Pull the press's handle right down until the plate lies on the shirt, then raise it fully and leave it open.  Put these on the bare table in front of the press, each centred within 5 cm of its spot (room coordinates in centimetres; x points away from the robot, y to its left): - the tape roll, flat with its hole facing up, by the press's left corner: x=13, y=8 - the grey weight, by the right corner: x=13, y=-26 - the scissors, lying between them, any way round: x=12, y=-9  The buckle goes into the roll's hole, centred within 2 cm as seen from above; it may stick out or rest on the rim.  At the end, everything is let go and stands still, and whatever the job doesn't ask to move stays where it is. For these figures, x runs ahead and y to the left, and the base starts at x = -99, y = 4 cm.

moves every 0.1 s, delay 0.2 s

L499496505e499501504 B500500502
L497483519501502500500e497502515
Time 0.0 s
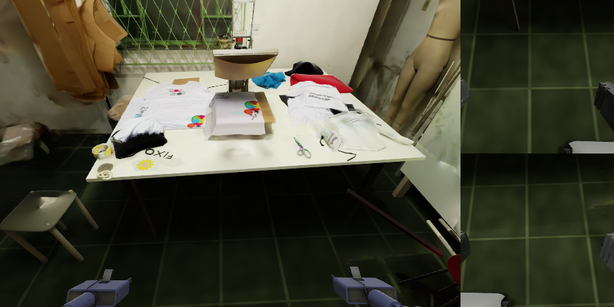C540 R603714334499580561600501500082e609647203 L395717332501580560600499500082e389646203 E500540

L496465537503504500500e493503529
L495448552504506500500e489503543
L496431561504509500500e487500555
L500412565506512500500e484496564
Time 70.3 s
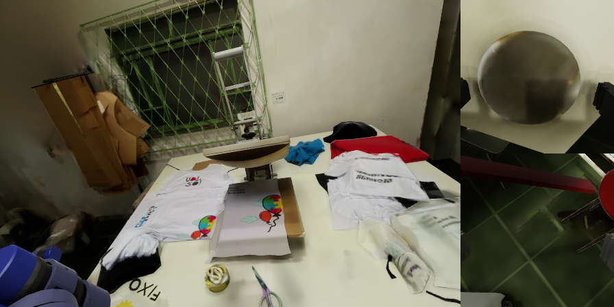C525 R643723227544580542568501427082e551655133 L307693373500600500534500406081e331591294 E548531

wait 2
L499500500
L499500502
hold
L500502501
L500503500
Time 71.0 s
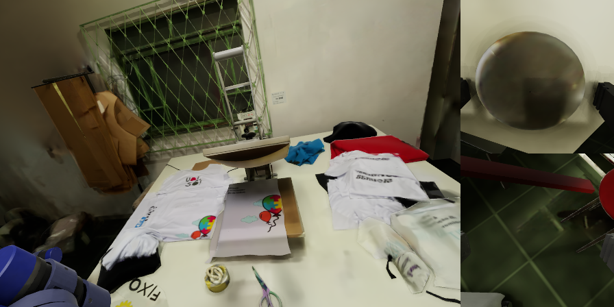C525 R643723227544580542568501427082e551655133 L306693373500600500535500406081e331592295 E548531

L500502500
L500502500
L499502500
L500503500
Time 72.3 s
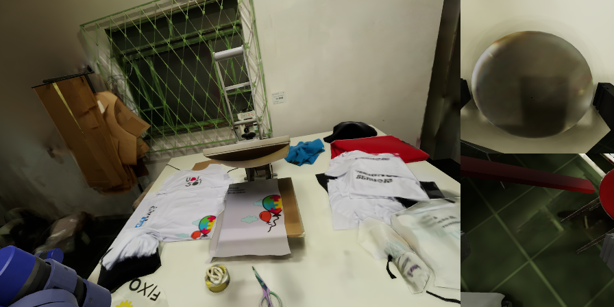C525 R643723227544580542568501427082e551655133 L306695373500600500534500406081e332593295 E548531

L501498500
hold
L500500500500500500460
L500500500500500500460
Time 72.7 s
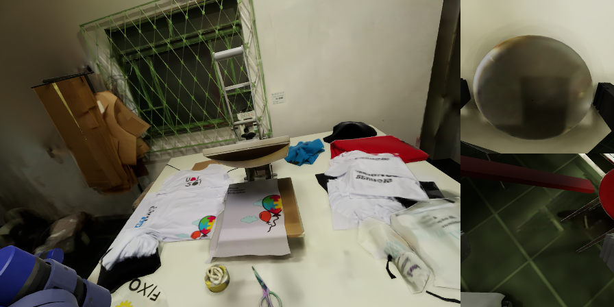C525 R643723227544580542568501427082e551655133 L306695373500600500534500406081e332592295 E548531

L500500500500500500460
L500500500500500500460
L500500500500500500460
L501487500
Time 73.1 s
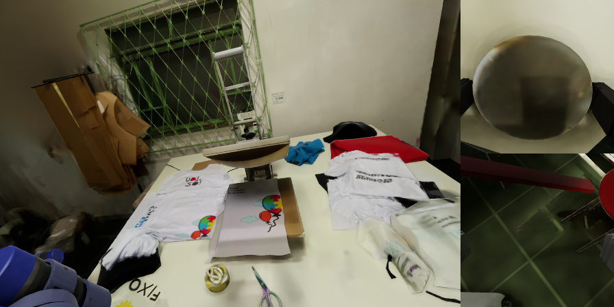C525 R643723227544580542568501427082e551655133 L306695373500600500534500406073e331592295 E548531

L502474500
L519469502
L536467503
L542468503
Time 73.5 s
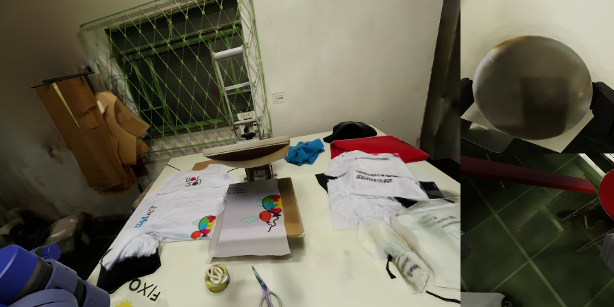C525 R643723227544580542568501427082e551655133 L313685374500600501535500406073e330588292 E548531

L544470503
L544471504
L544470504
L545470504
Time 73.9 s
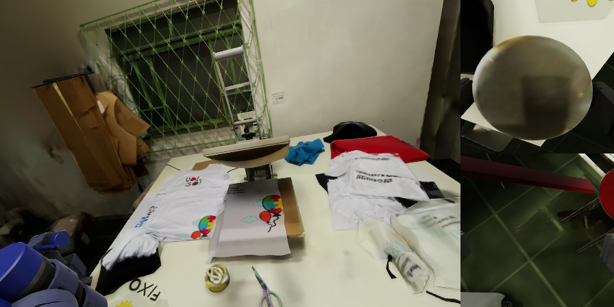C525 R643723227544580542568501427082e551655133 L332671375500600500535500406073e329583290 E548531

L545471505
L545470505
L545470504
L545471504
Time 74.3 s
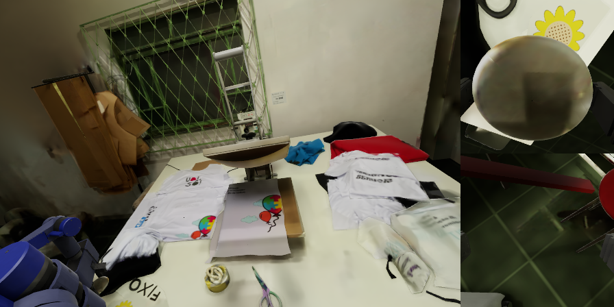C525 R643723227544580542568501427082e551655133 L352658377500600500535500406073e329580294 E548531

L546471505
L526483504
L506496502
L500500500
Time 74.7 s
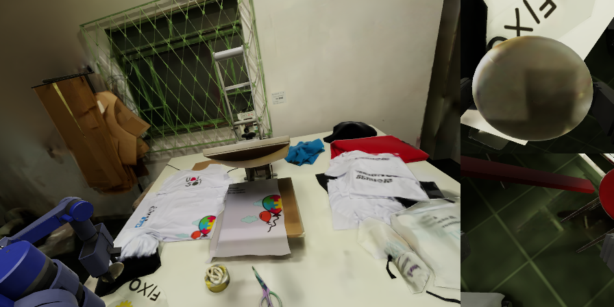C525 R643723226544580542568501427082e551655133 L367649378500600500534500406073e328579299 E548531

hold
hold
L502501501e500500503
L509503505499500499490e500500509
L518505511499500497490e501499518
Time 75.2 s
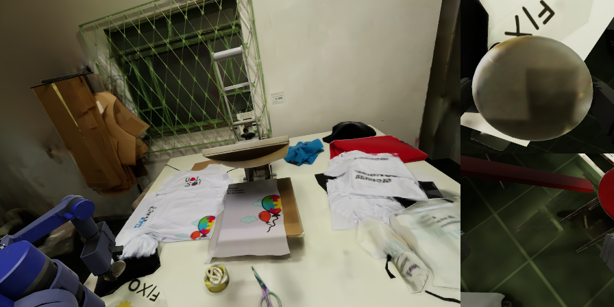C525 R643723227544580542568501427082e551655133 L366649378500600500534500406073e328579302 E548531

L528506516499500496490e502499526
L538508518498500496490e504499535
L547510520497500495490e507498543
L554511521497500494490e511496549
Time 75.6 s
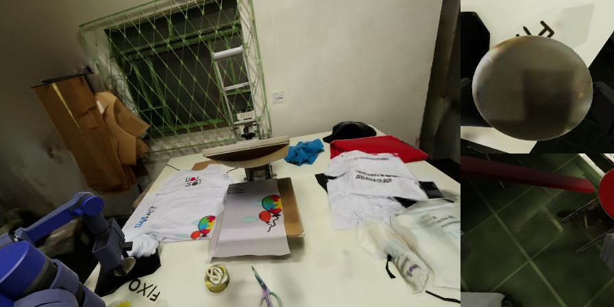C525 R643723227544580542568501427082e551655133 L378652384505600498535496406073e330578312 E548531

L561511521496500494490e516495554
L567511519495499495490e522494560
L573511515494499496490e528492563
L576511511494499497490e535490564
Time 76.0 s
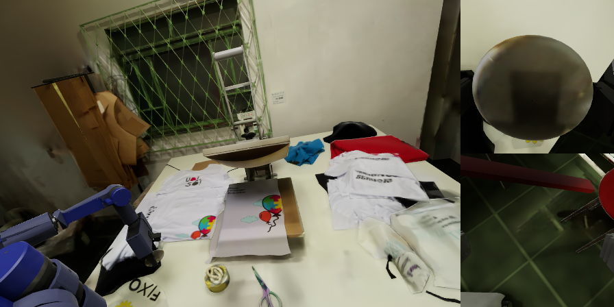C525 R643723227544580542568501427082e551655133 L408657393515598490537485408073e339575338 E548531

L577511507494498498490e542488562
L578511501493497499490e550486561
L578511496493496501490e557484559
L576513491493496503490e564484555
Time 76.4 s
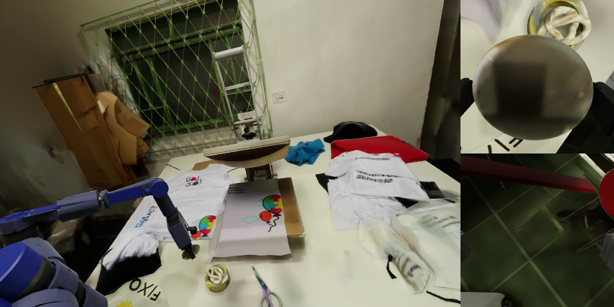C525 R643723227544580542568501427082e551655133 L437662395518597482540476412073e355571361 E548531

L574513488494495504490e571481549
L572508490496494505490e575478541
L567512485497493506490e578478533
L562513483499493507490e580477524
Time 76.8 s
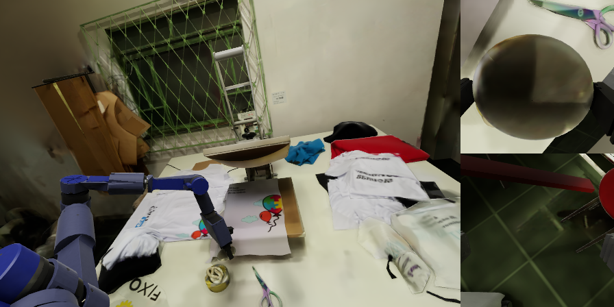C525 R643723226544580542568501427082e550655133 L473668390514596474552471420073e388562382 E548531

L558512483501493508490e581478516
L554512484502492507490e581478507
L549512485503492507490e578479500
L545511487505492506490e575481493
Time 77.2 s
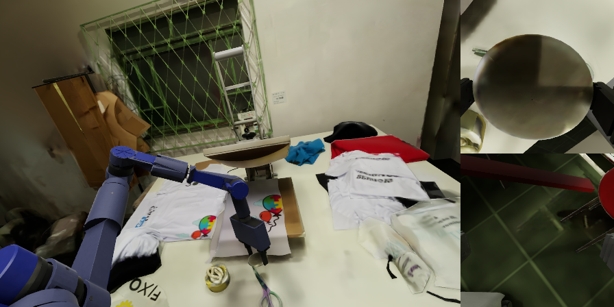C525 R643723226544580542568501427082e550655133 L494673383507597476564477427073e417554388 E548531

L542511488506492505490e570482487
L539509490506493505490e566484482
L535508491507493504490e559487479
L532507493507493502490e552488477
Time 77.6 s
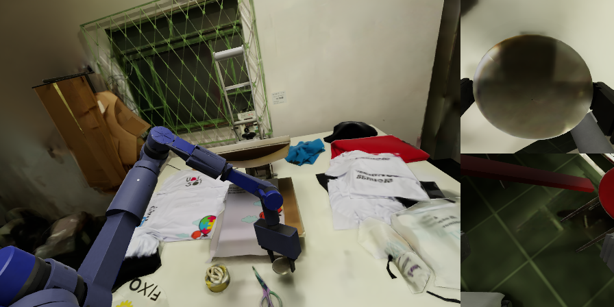C525 R643724226544580542568501427082e550655133 L512678378501599484575489435073e447546384 E548531

L528506495507495501490e546490476
L525504496507495501490e539492477
L522503496505496500490e531494480
L517502497504497500490e525496483
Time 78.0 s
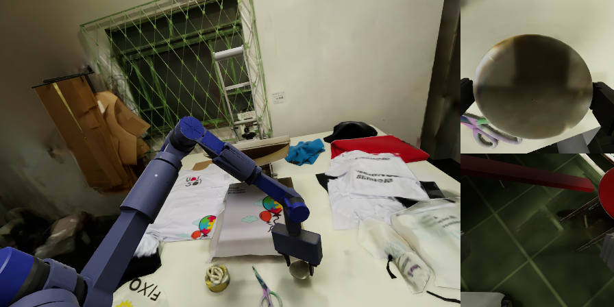C525 R643724226544580542568501427082e550655133 L524681376500600495582497443073e467542375 E548531

L512501498503498500490e517497487
L507500499502499500490e509499493
L502500500e503500497
hold
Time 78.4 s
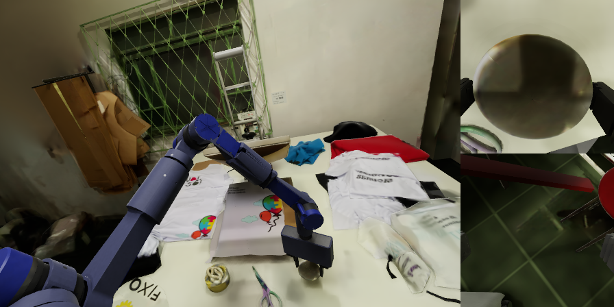C525 R643724226544580542568501427082e550655133 L530681375500600499584499446073e475541369 E548531

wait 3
L501506500
L501511500
L500513500
L500513500
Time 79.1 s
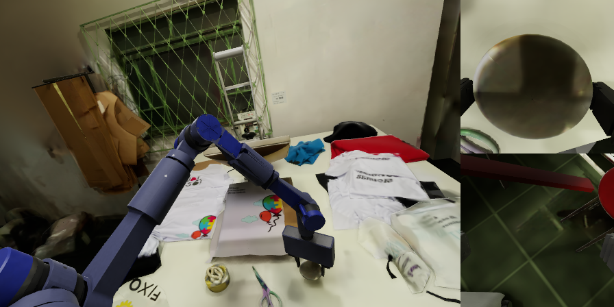C525 R643724226544580542568501427082e550655133 L530683375500600499584499446073e477542369 E548531

L500513499
L500513500
L500513500
L499514499
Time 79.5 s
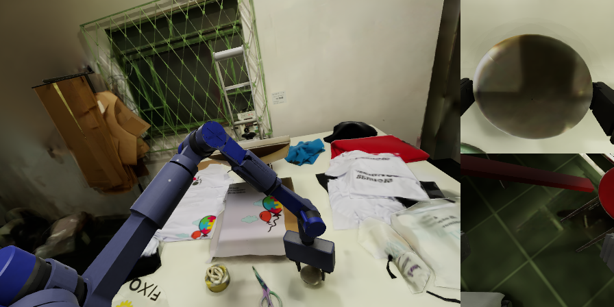C525 R643724226544580542568501427082e550655133 L531689375500600499584499446073e478547369 E548531

L499513499
L500513500
L500508500500500500514
L500502500500500500509
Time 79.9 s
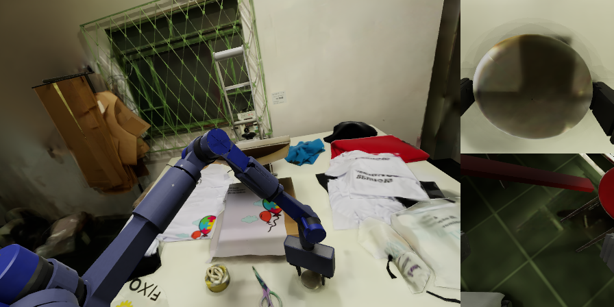C525 R643724226544580542568501427082e550655133 L530694375500600499584500446074e479550369 E548531

L500500500500500500506
hold
hold
hold
